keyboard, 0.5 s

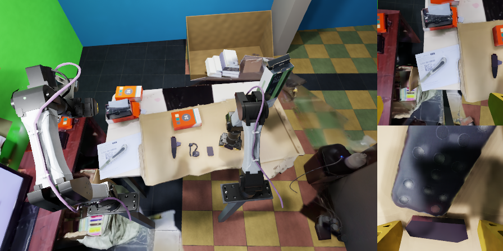R 206 1112 505, 0 100 -1, 97 0 -25, 64. L -405 624 431, -7 88 48, 99 2 11, 93. Camera 1136, -2 86 50, 100 2 0

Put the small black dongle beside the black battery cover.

R> s1 x14
